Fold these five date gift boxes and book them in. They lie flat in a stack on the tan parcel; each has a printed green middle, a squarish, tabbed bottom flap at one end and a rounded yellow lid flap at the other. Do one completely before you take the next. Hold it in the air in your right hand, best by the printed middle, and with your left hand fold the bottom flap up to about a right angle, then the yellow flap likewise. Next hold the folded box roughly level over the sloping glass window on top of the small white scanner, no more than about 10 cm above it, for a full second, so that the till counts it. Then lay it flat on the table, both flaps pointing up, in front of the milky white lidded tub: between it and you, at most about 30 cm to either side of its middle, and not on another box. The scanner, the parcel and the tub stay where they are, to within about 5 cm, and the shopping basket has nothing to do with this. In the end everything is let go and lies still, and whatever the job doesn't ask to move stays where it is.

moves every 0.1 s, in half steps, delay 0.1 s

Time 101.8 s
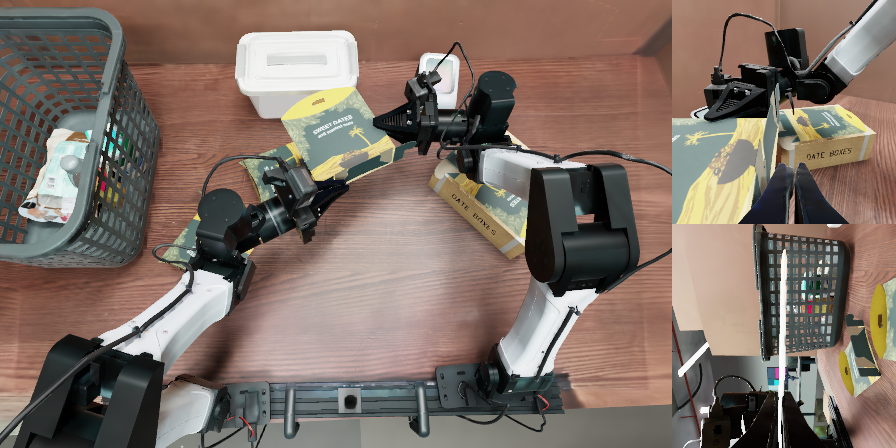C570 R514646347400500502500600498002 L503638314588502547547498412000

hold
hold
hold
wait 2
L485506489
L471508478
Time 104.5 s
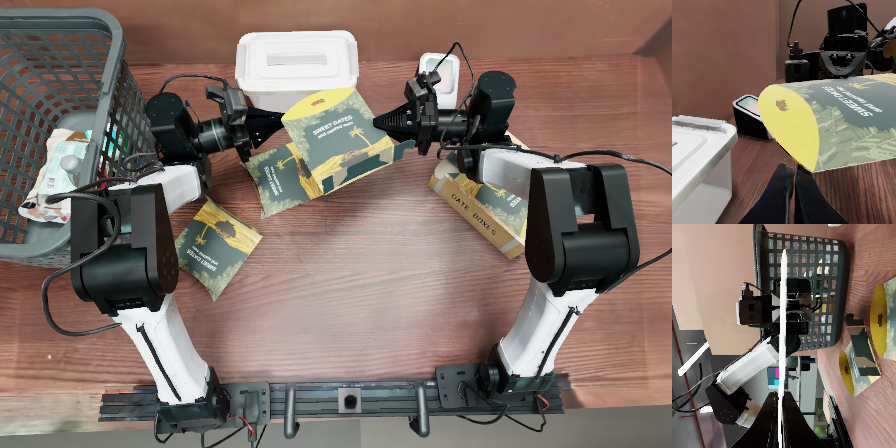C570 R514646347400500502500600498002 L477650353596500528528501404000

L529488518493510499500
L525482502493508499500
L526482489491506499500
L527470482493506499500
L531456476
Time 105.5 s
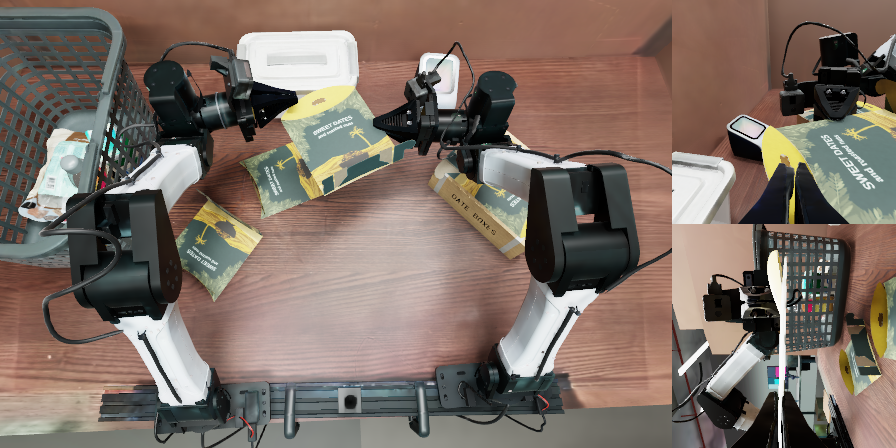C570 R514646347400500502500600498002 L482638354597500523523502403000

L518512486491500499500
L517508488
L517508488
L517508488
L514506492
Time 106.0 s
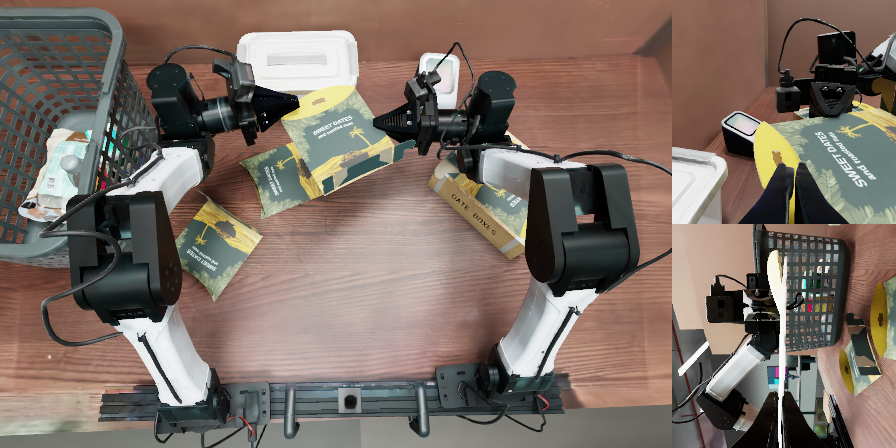C570 R514646347400500502500600498002 L483639352597501523523498403000

L509502496
L504502500
hold
hold
hold
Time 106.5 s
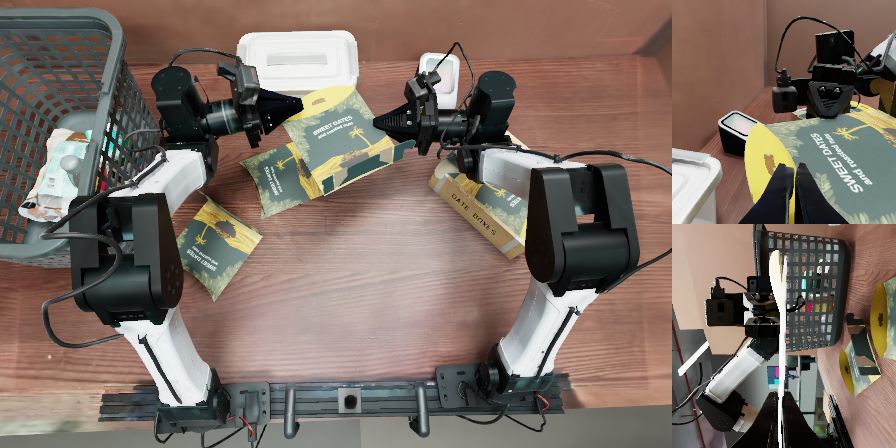C570 R514646347400500502500600498002 L484639352597501523523498403000

L495502515501502502500
L489502531499502503500
L480498550502504506500
L472504566508504508500
L472534562510504509500
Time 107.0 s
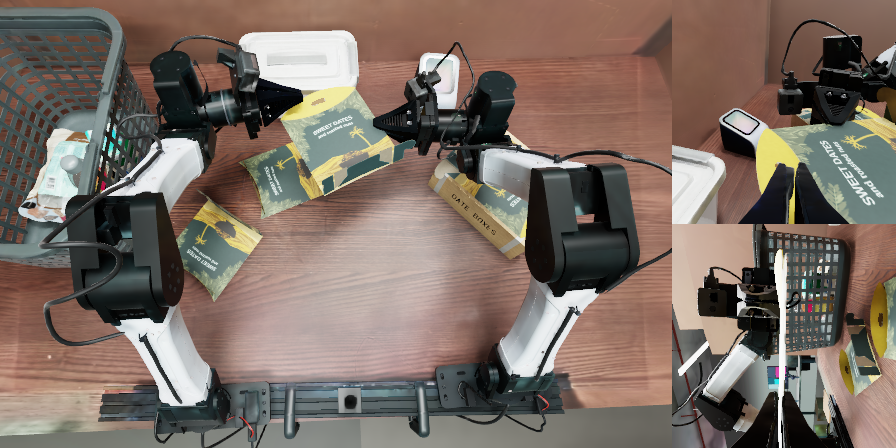C570 R514646347400500502500600498002 L484637356597503523523492403000

L474556552513506510500
L478572535513506510500
L482576523519506509500
L496568502519506509500
L510562487515508511500
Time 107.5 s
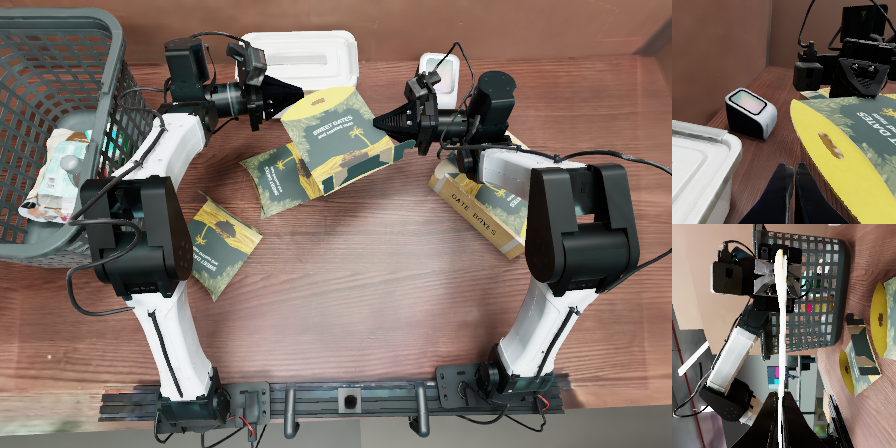C570 R514646347400500502500600498002 L484648362597510520521492403000

L516534480513506510500
L520508476512506508500
L517484480509504505500
L508458488508504503500
L501442491509502501500
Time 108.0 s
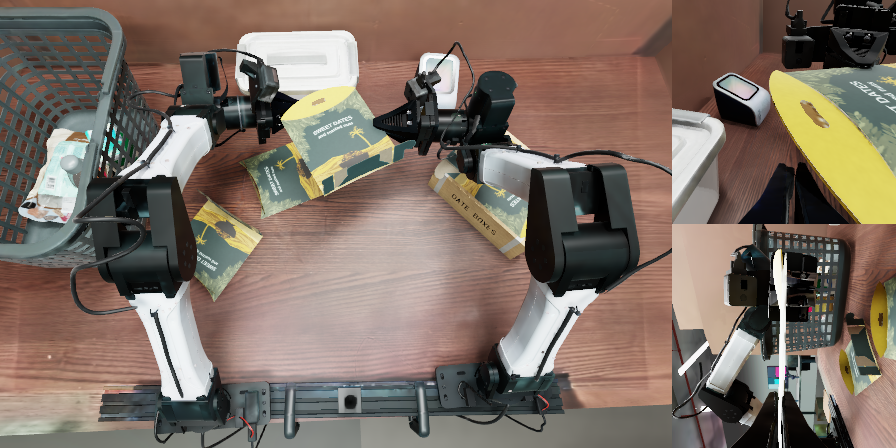C570 R514646347400500501500600498002 L487652358597516518520493402000

L503438492513502499500
L507438491512502497500
L510444483510504498500
L510466478
L508484479
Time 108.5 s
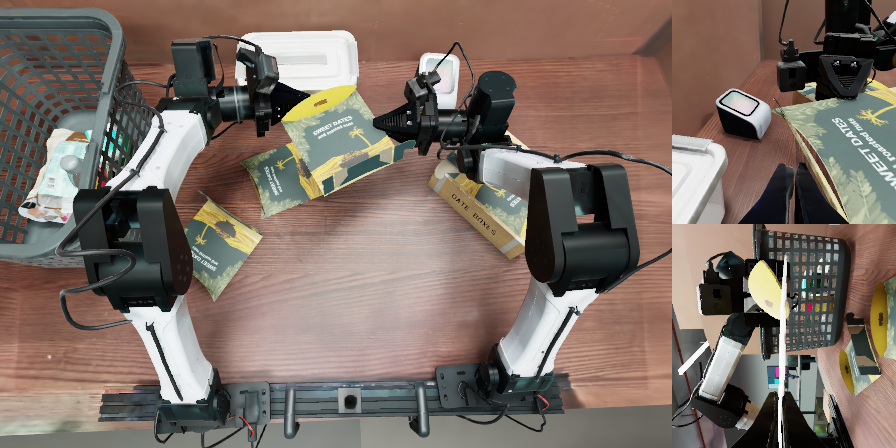C570 R514646347400500501500600498002 L488642356597515519519499402000

L505496485
L501496493
L500494496
L498492496
L498492496
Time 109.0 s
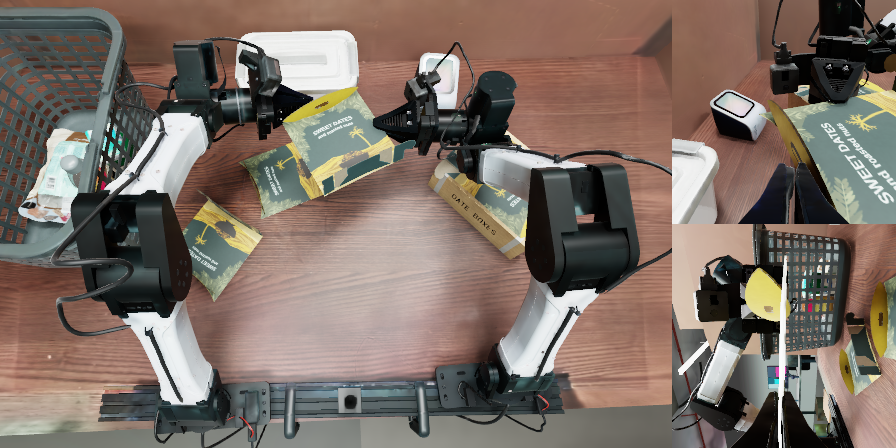C570 R514646347400500501500600498002 L489642355597516519519498402000

L498492496
L498492496
L498492496
L498492496
L498494496
L498494496
L499496498
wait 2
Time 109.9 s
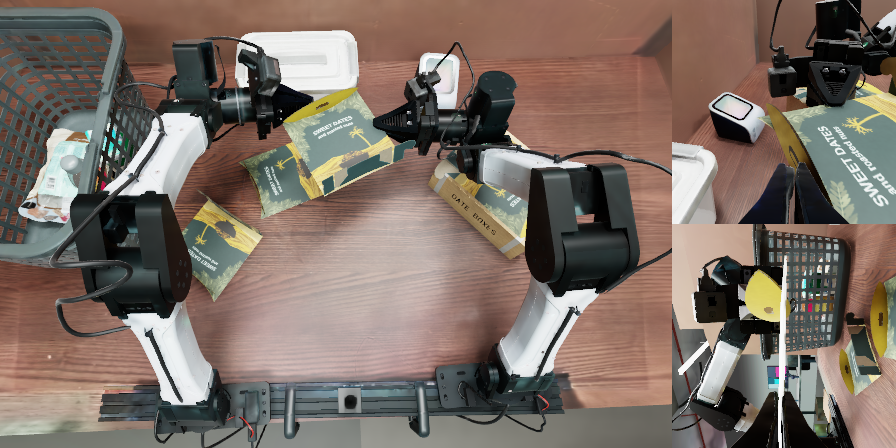C570 R514646347400500501500600498002 L489642354597515518518498402000

hold
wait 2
L484490503500496500500
L467480505500494500500
L451470493500486500500
L433462485504478500500
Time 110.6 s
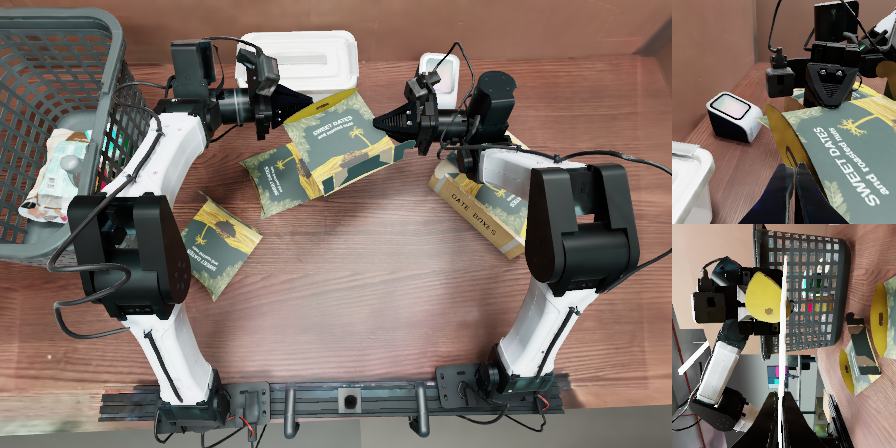C570 R514646347400500501500600498002 L487640354597515519520497402000

R504500505500508500499 L433468461502470499500
R508500509500516500499 L442486446496464500500
R516502517497532499499 L448506439485462500500
R523502527495542498499 L448514444480458500500
R526500537495552498499 L443514448485456500500
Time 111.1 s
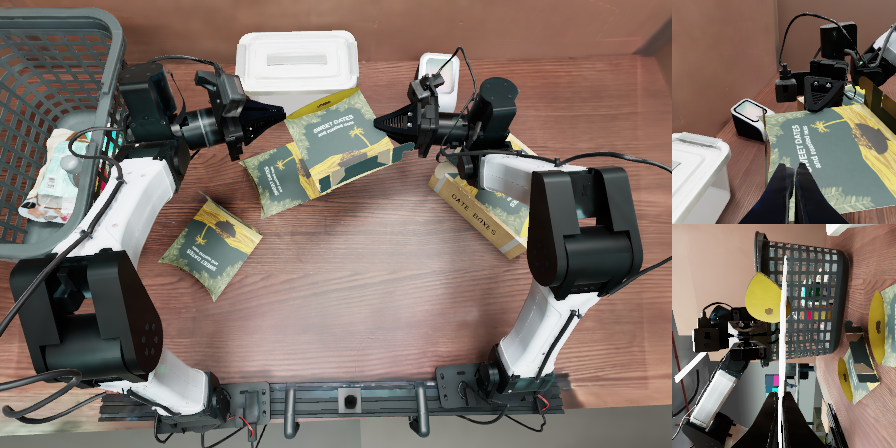C570 R515646347400501509501600500002 L477632341593512535534504406000

R529500542497556497499 L443512448487454499500
R530502546497558497499 L444512450487454499500
R533504547498560496499 L442512451488454498500
R536504548499560498499 L440512452488454498500
R537504547499562498499 L440512452490454498500
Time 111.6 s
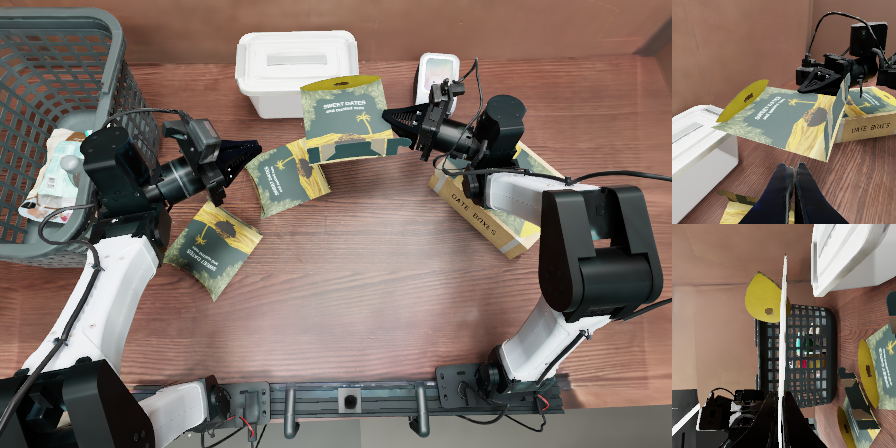C570 R519646353409503540503600498002 L468630325583512555555502417000

R537506545497560499499 L440510452491454499500
R538506544497560499499 L439512450491454499500
R544508547497562499499 L443514457491458499500
R547510545497562499499 L446516464493462499500
R553512543497562499499 L460520487490472498500
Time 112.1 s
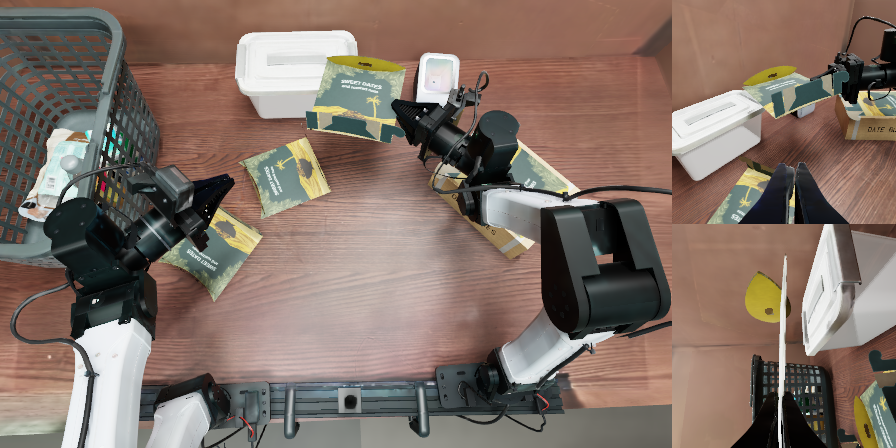C570 R524647360428506569505600497002 L460628311567512573573502432000

R557514543498562501499 L470522502490480498500
R559514542500562500499 L478526514490486496500
R561520541498564501499 L479526513490486496500
R565530540496564502499 L480524515490488498500
R568540538496564500499 L480520515493488499500
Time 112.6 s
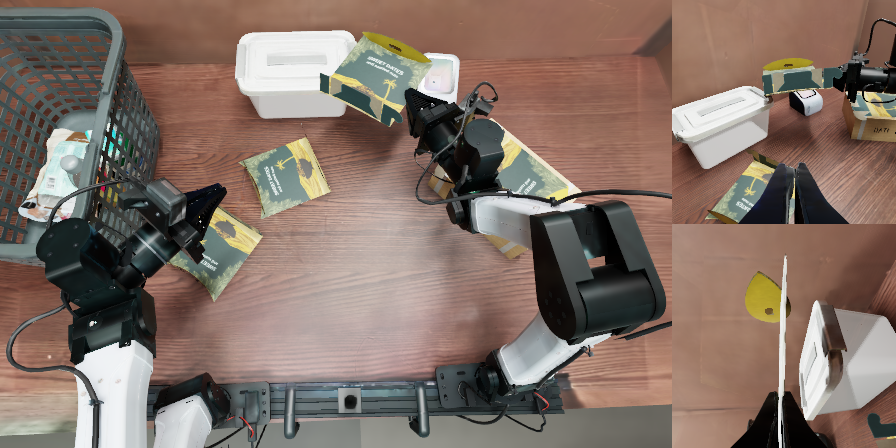C570 R531647366456505590505600497002 L458628308563512576577501436000

R572554541494564501499 L484518513493490499500
R572562541492562501499 L489516509495494498500
R573554543494562501499 L493508505
R572538546498562501499 L499504503
R569528545503562501499
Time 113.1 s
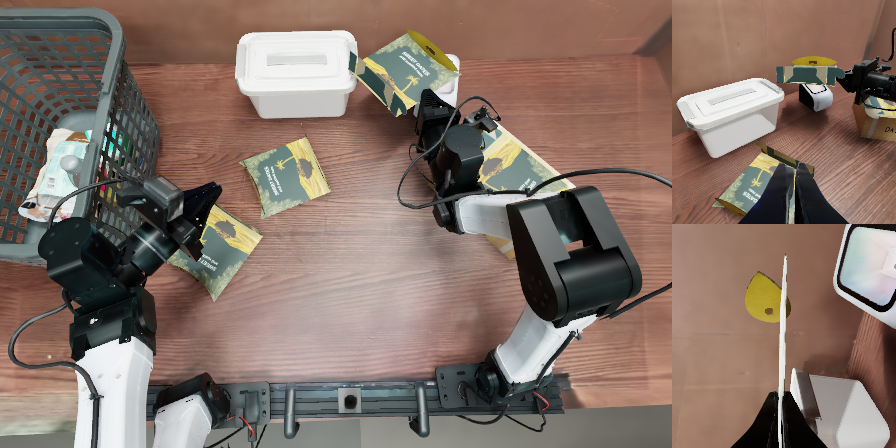C570 R542655372490508599505600492002 L455631310559514579580498440000

R565530540501558502499
R553528527501546502499
R547526524501540502499
R540528522499536503499
R534528523499532503499
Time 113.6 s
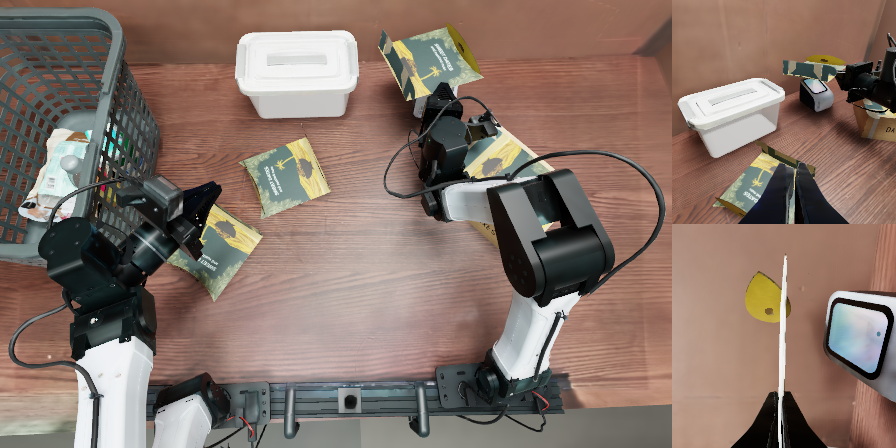C570 R552657378519506598503600493002 L455631310559514579580498440000

R529528518498528501499
R526530515498524501499
R523530514496520502499
R520532516496520502499
R520530516498520501499
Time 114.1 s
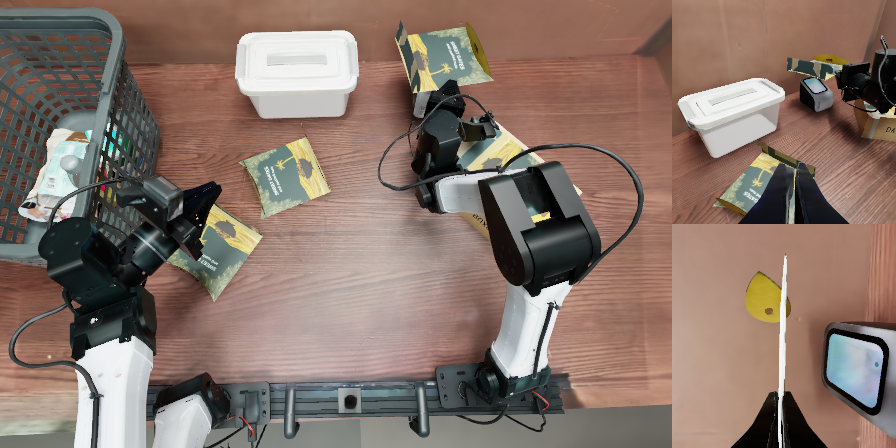C570 R556659380534506594502600493002 L455631310559514579580498440000

R514530513498516501499
R510530509496512500499
R506524508496508502499
R503522507
R501522508
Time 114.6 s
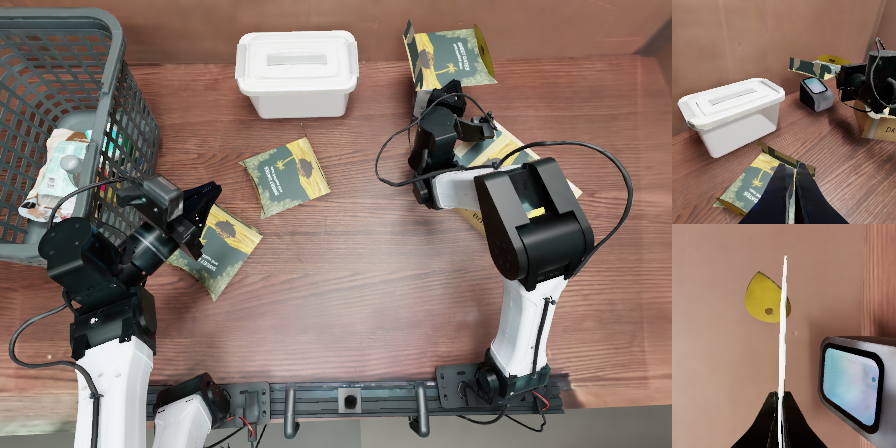C570 R558660381539506592502600493002 L455631310559514579580498440000

R501522508
R501520506
R502514504
R501504502
hold
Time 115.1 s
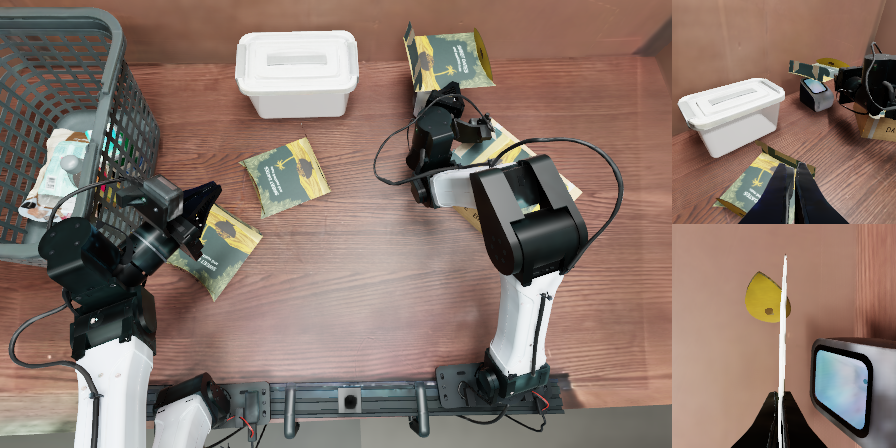C570 R558662382541507591501600492002 L455631310559514579580498440000

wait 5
R492492486496494500499
R482484473491490499499
R471466452489482500499
R463440438491476504499
R459426435493474505499
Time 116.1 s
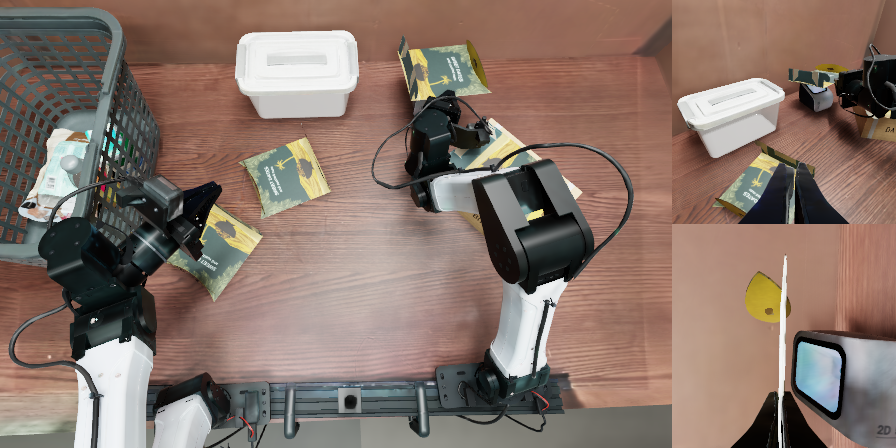C570 R556664378537515592504598483002 L455631310559514579580498440000

R457430434492472506499
R456442432489470505499
R455448430489470505499
R452456429489472505499
R448464429488474503499
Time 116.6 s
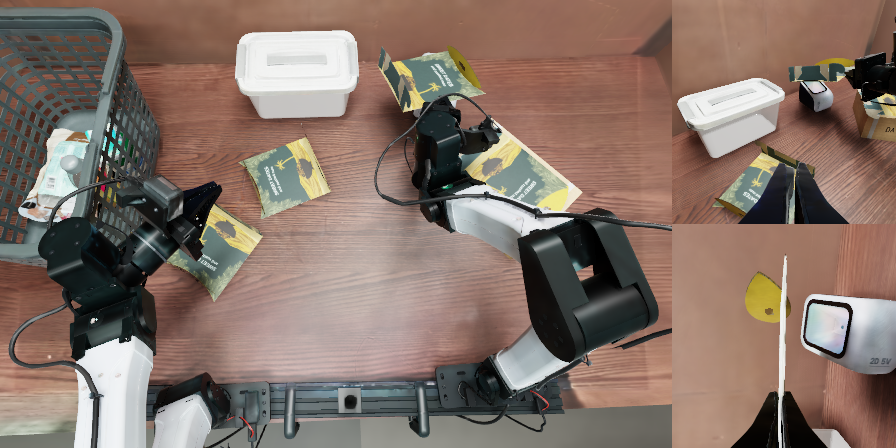C570 R548653365523525594507596473002 L455631310559514579580498440000

R443484433489478500499
R443500437491482499499
R444524445493488499499
R451538451492496497499
R460548458496504495499
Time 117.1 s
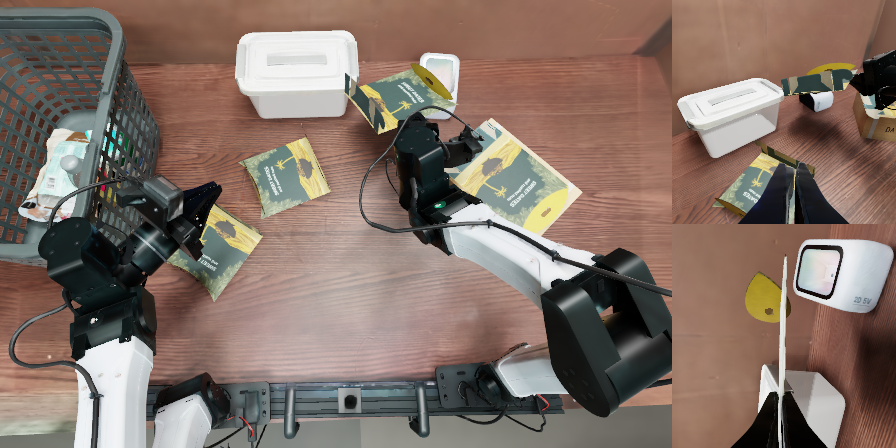C570 R532652354508532594512594467002 L455631310559514579580498440000

R466562467495508493499
R473576472494512492499
R476574475497512493499
R484566483499512494499
R491562489500512496499
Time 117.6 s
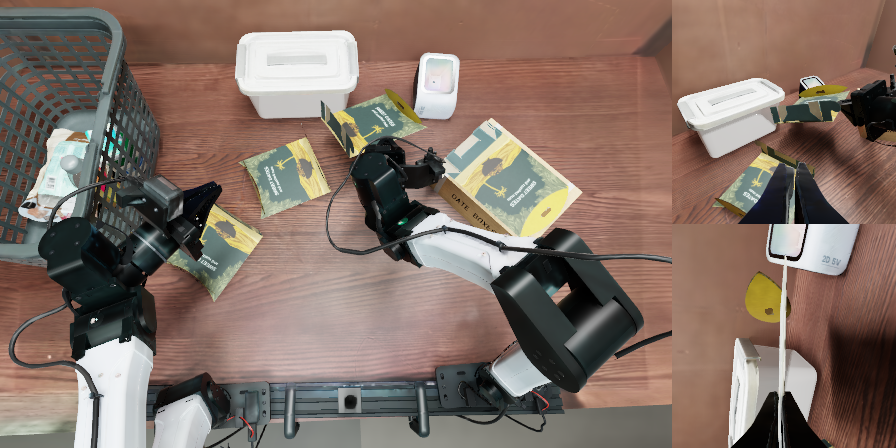C570 R522664350511535593516592464002 L455631310559514579580498440000

R500558496501510497499
R501550502502508499499
R504532500502506499499
R505526502
R504520505
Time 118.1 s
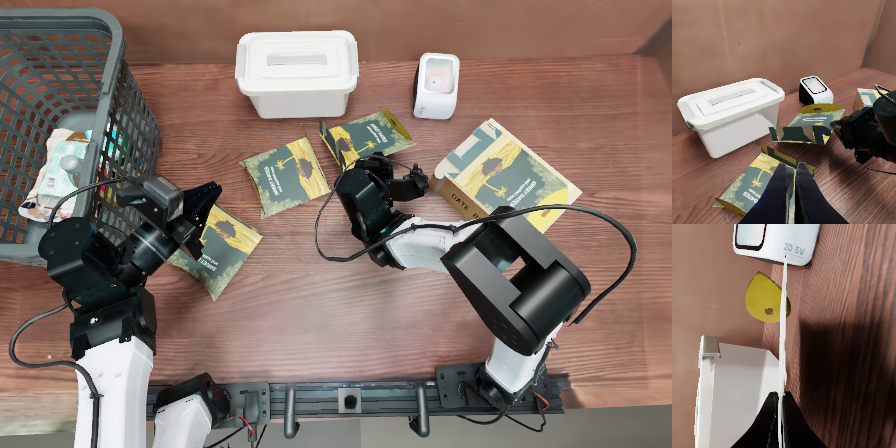C570 R520676349515536592516591462002 L455631310559514579580498440000

R504522505
R503520503
R504512505
R504510505
R504508505
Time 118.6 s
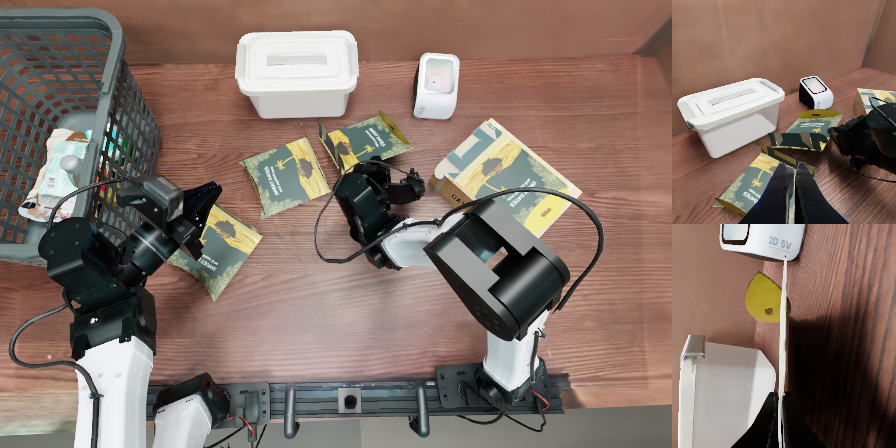C570 R520681350515536592517591462002 L455631310559514579580498440000

R505508507
R505510507
R506508504
R507506501
R507504501
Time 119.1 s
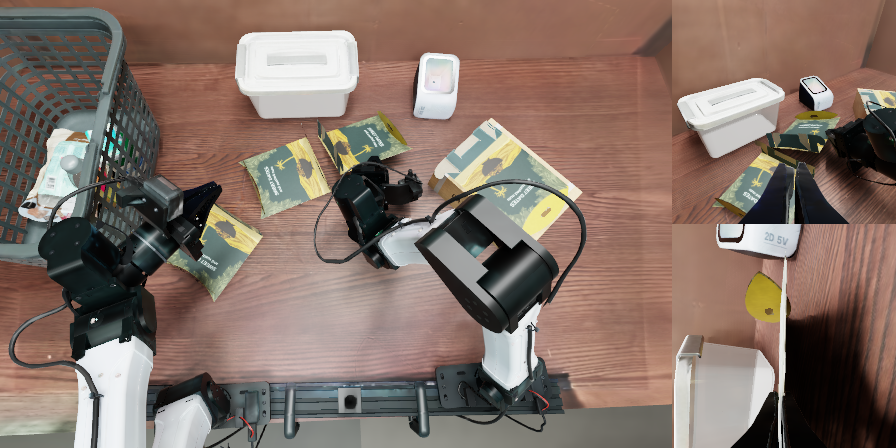C570 R519683351515535593515592463002 L455631310559514579580498440000

R509504501
R506504499
R504502498
R504502498
R504502498
R504502498
R503502497
R501502497
R503502497
R504502498
R504502498
hold
R501502497500500500519
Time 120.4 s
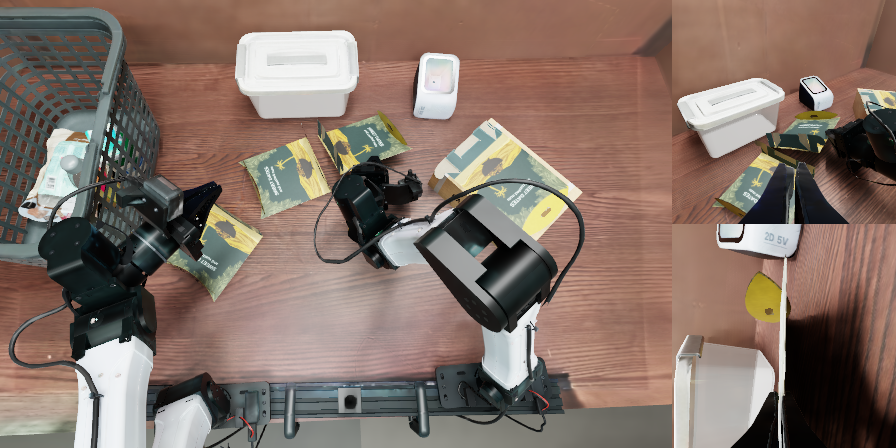C570 R519683351515535593515592463001 L455631310559514579580498440000

R501504497500500500519
R503510497492500497516
R504514494487502495500
R501520491475502493509
R491514495472504497507
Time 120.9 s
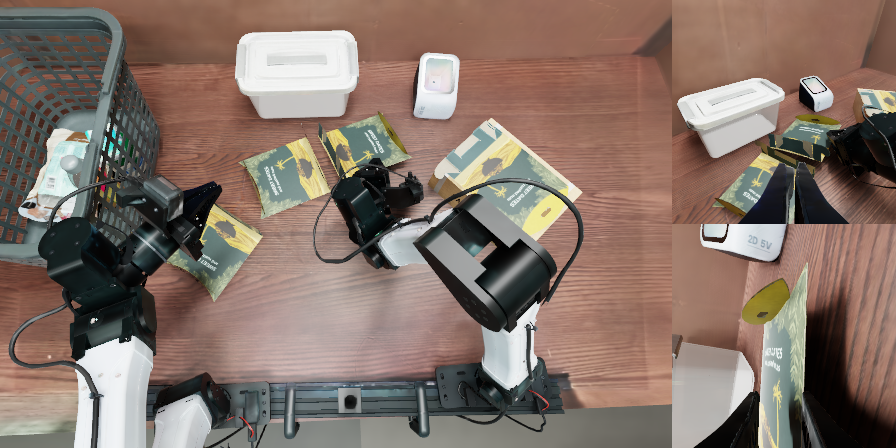C570 R521688348519542589523586455024 L455631310559514579580498440000

R483498501476504504508
R477488503481502510505
R483486490487500514500
R485486480492498517500
R490456476502498519500
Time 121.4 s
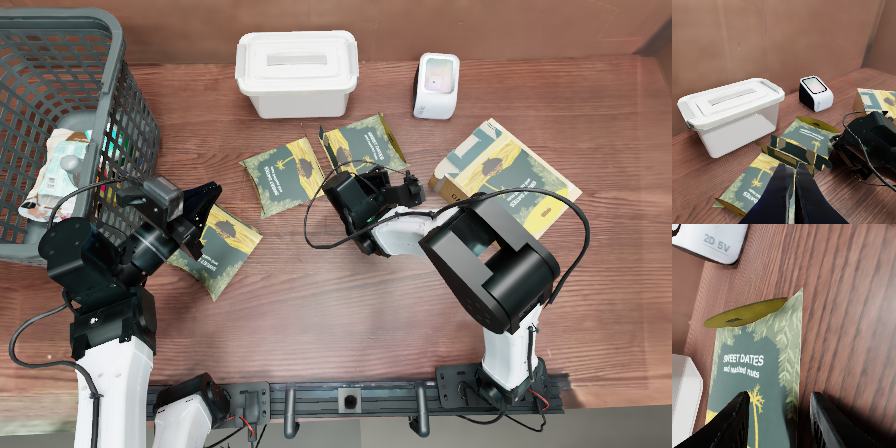C570 R523692345526556579529573438034 L455631310559514579580498440000

R495430472509500520500
R498402475520502522500
R501386482530504524500
R527418486537516521505
R548452490540526518505
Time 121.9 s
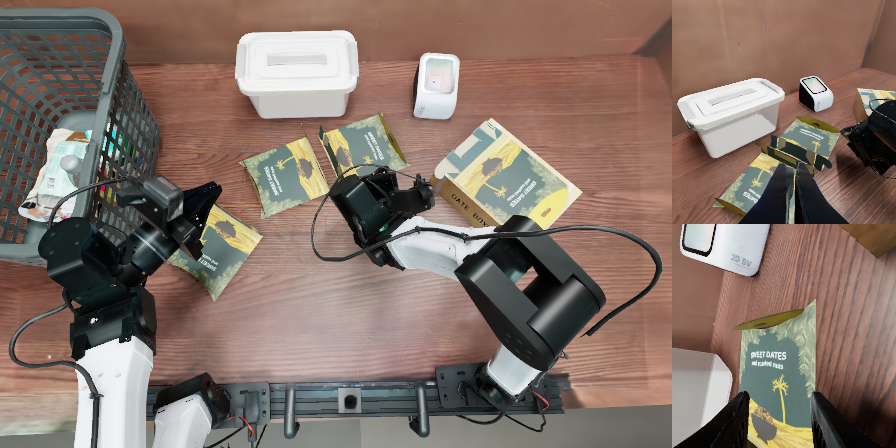C570 R525679341521549585522582447036 L455631310559514579580498440000

R564486486538534512506
R570496485537538510500
R568500482537540510506
R566502476535540507500
R557492471537540506506
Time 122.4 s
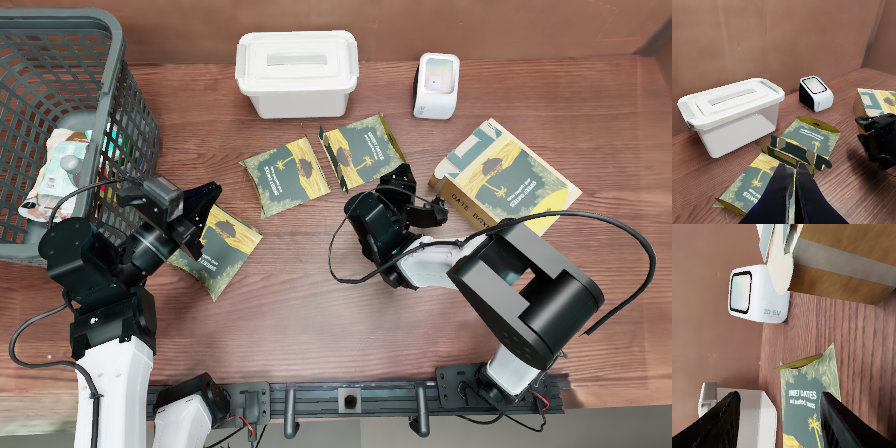C570 R535678339534530589507594466045 L455631310559514579580498440000

R549484466539540505500
R542476460540538502506
R535472455540538502500
R528482464525528498500
R532488482515524494500
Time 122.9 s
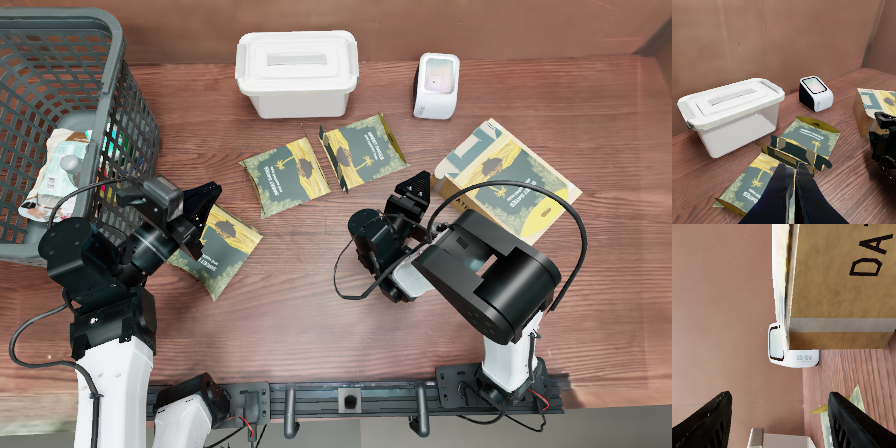C570 R542674334554508584497600492053 L455631310559514579580498440000

R532490497508522492500
R525496502501516491500
R522494510499514494495
R515490515502510499495
R511490521503508503500
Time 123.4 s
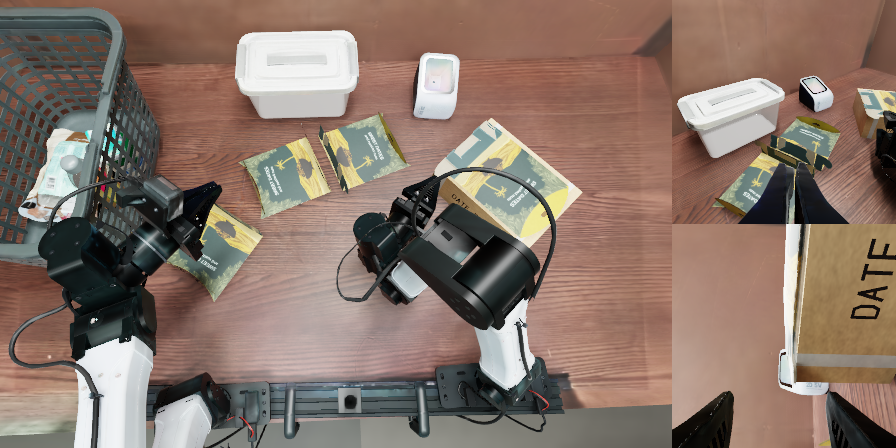C570 R547674332563502578501600496050 L455631310559514579580498440000

R508488523506508504500
R508490523506508504500
R508492523503506503500
R503492518503504503500
R498490516504502505500
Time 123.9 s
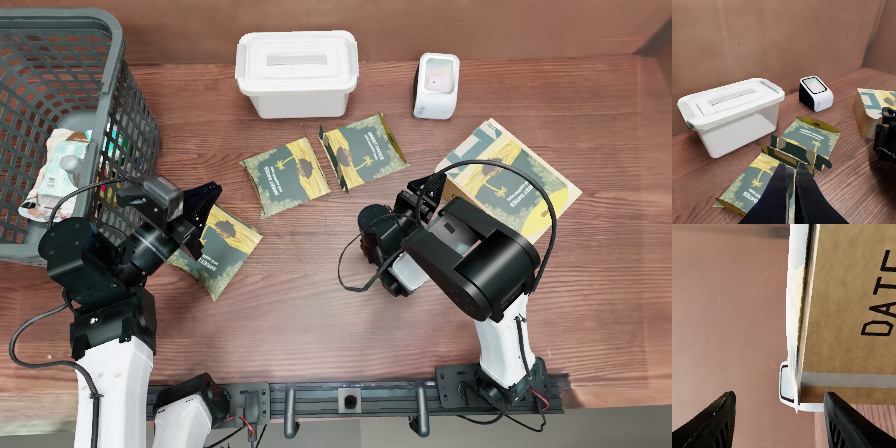C570 R550673334567501574502600497049 L455631310559514579580498440000

R495492513
R497492512504500505500
R497490512508500508500
R496490510508500508500
R495492509507500506500
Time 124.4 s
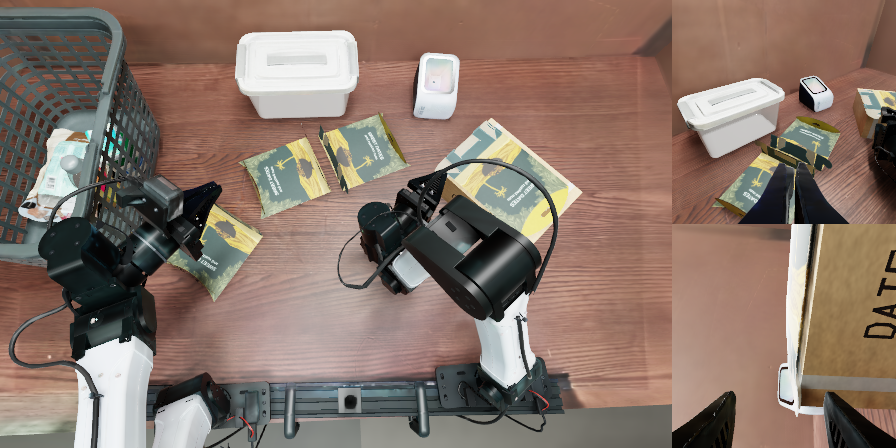C570 R550673335568501574502600496049 L455631310559514579580498440000

R496494506504500505500
R498496505
hold
R499496503
R498496501
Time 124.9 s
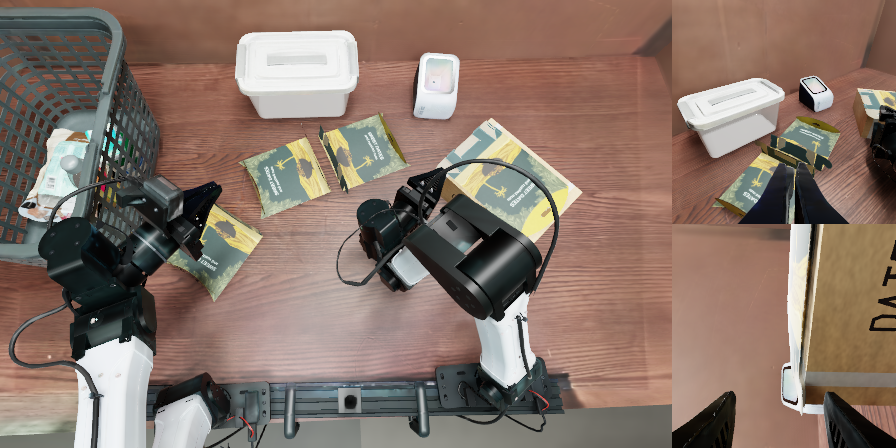C570 R550673336568501573500600498049 L455631310559514579580498440000

R498496501
hold
R498496501
R498496501
R498496501
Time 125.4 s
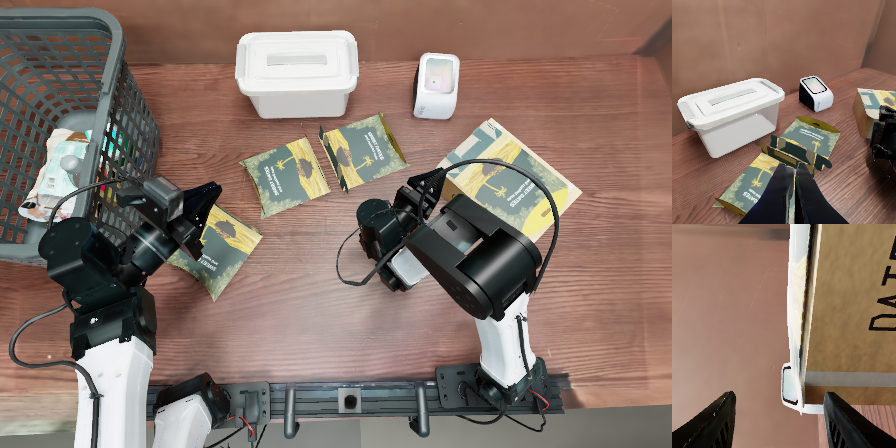C570 R550673336568501573500600498049 L455631310559514579580498440000

R498496501
R498496501503498501460
R498496501501498502460
R500502500497498497474
R500502500499498498492
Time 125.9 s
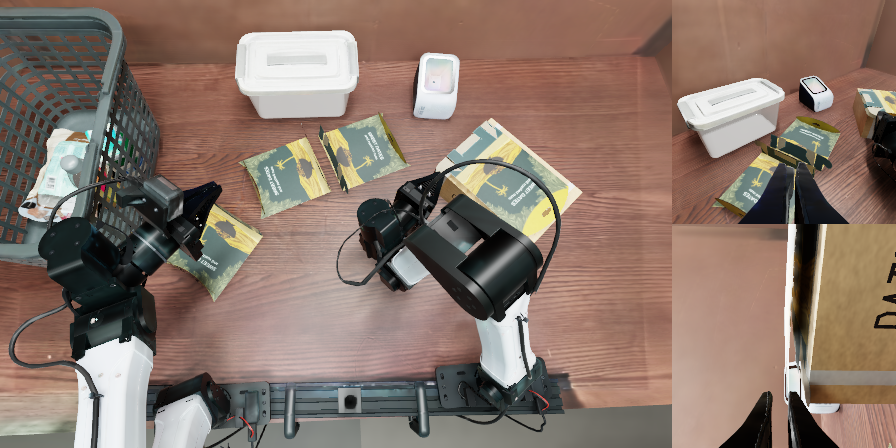C570 R550672336568501573501600498001 L455631310559514579580498440000

hold
R499508498494500496500
R501512497493500494500
hold
hold
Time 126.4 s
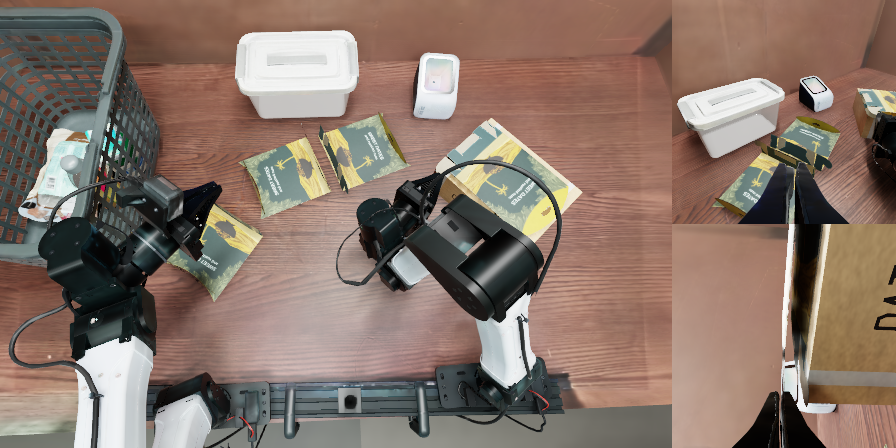C570 R550672336568501574500600498001 L455631310559514579580498440000

R501508497
R501508497
R501508497
R501506497
R501506497
R501504497
R502504499
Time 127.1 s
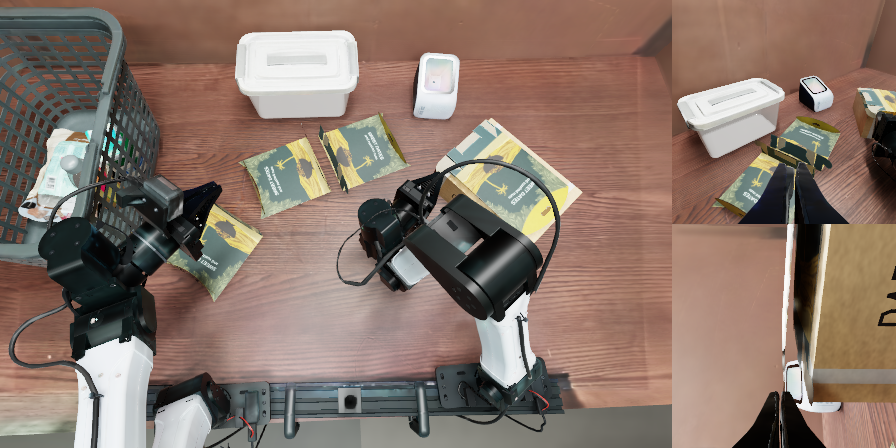C570 R550672336568501574500600499001 L455631310559514579580498440000

hold
hold
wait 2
R495500493499492503500
R489498489499486503500
R481496482498476505500
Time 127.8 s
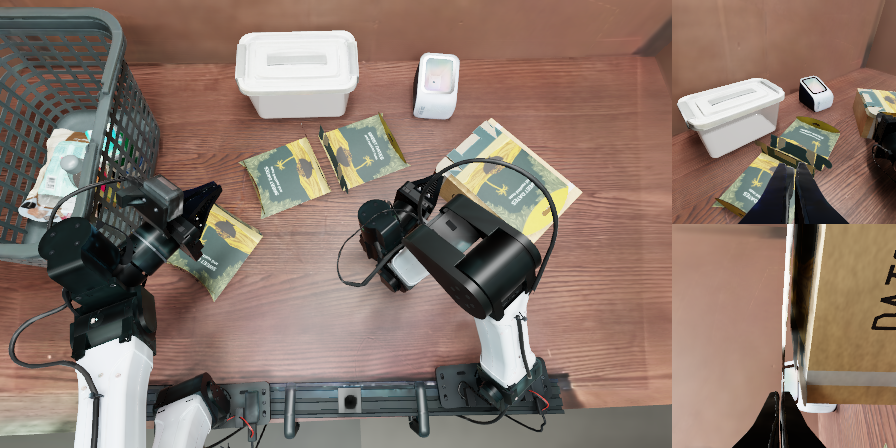C570 R550674335567502575502600496001 L455631310559514579580498440000

R472488479499466509500
R461482480500460511500
R455480482500456511500
R454482483498456512500
R455484480498456510500
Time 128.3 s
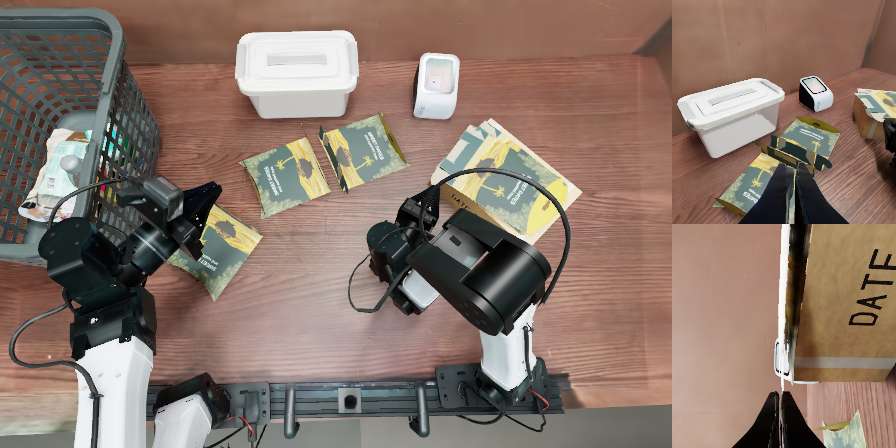C570 R547674329550506586501600493001 L455631310559514579580498440000

R453482481498454510500
R451484482498454510500
R450484480497452508500
R448484479497452508500
R451486482497456508500
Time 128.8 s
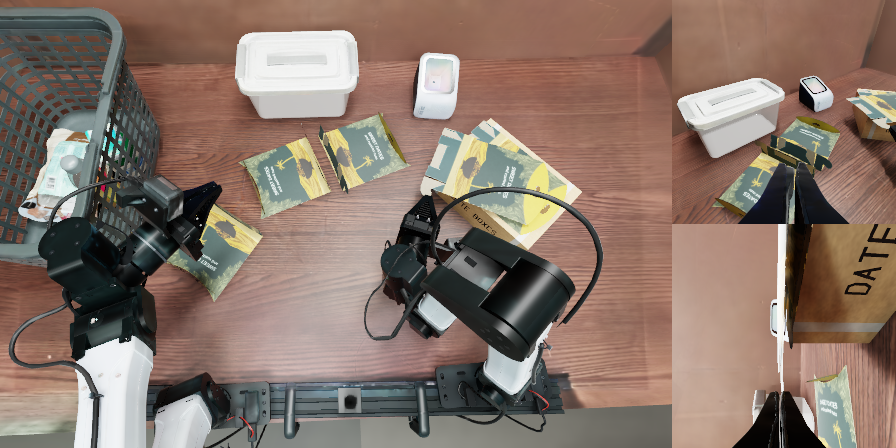C570 R542673324528511595501599489001 L455631310559514579580498440000

R452486484497460508500
R461486490499472507500
R468486496501480506500
R478492499502488506519
R486496497502494504519
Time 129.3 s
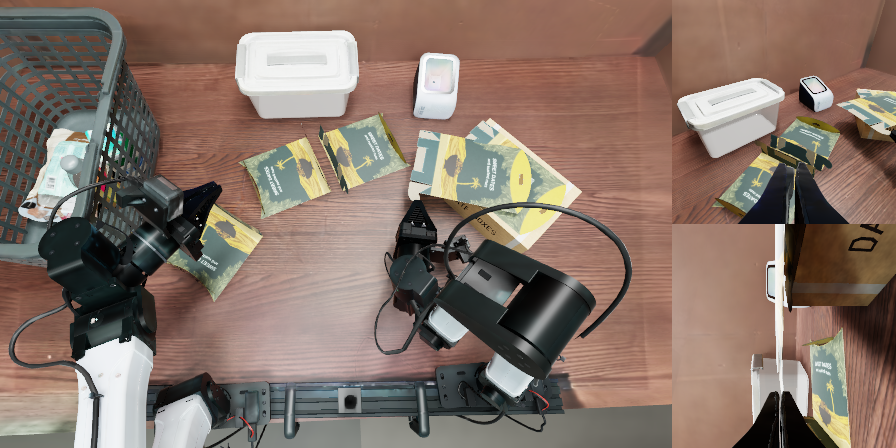C570 R537673322514513598501599486004 L455631310559514579580498440000

R488500498502498504532
R492506497501500502520
R499506498502504504525
R506502498502510506516
R528496490507524506507
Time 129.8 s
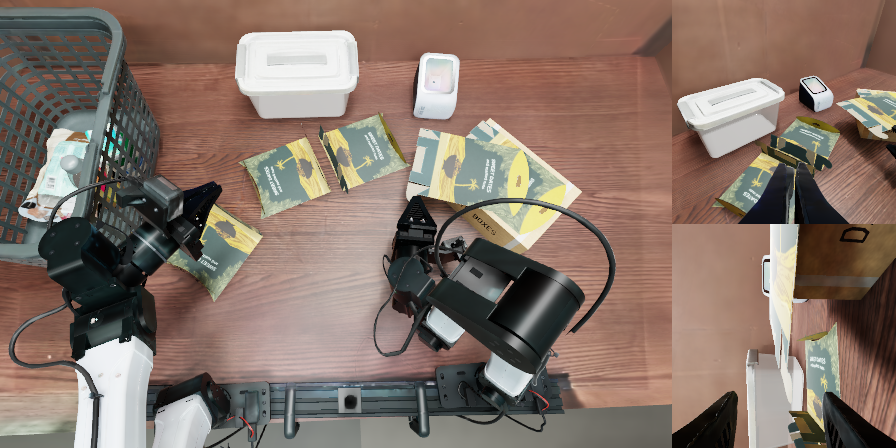C570 R536674322513514598502599485051 L455631310559514579580498440000

R549492481509536505500
R567490478510546504500
R579488477510552504500
R584486488513554505500
R582478498518554507500
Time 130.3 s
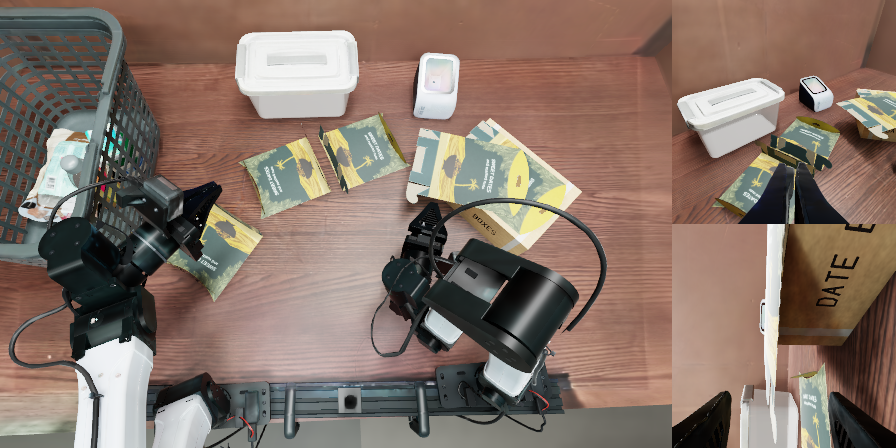C570 R547676318536513592503599485054 L455631310559514579580498440000

R558474504517540510500
R546480511514534507500
R541482515514530507500
R538480518514528507500
R525486513510520504500
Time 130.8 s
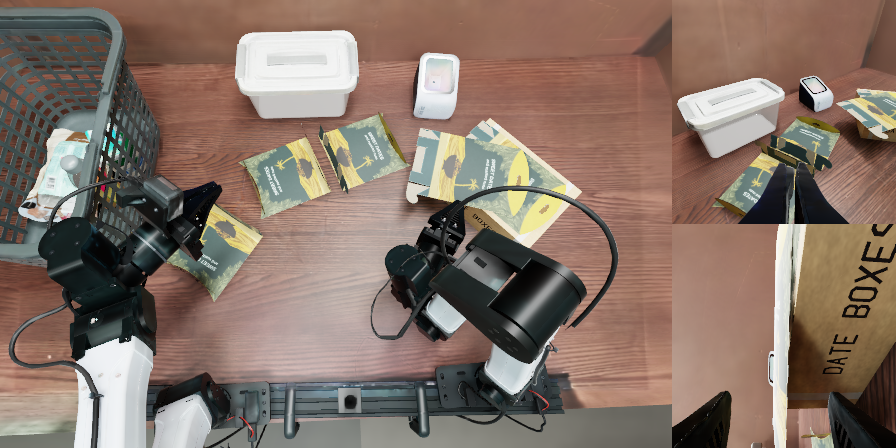C570 R558674320555508583500600491054 L455631310559514579580498440000

R517486514509514505492
R514488518506512504492
R515486520506512504500
R509488516506508504500
R509488516505508502500
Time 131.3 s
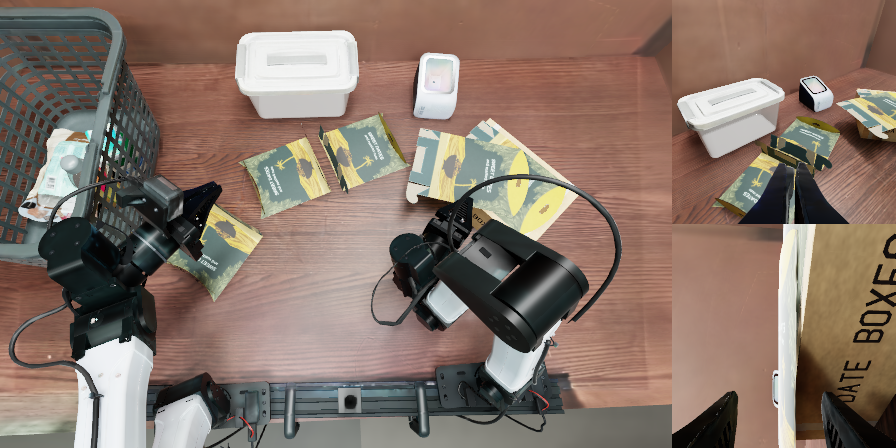C570 R561674322560507579498600493047 L455631310559514579580498440000

R508490518503508503500
R509490522503508503500
R505488517504504505500
R501488513506502504500
R496490510506500504500
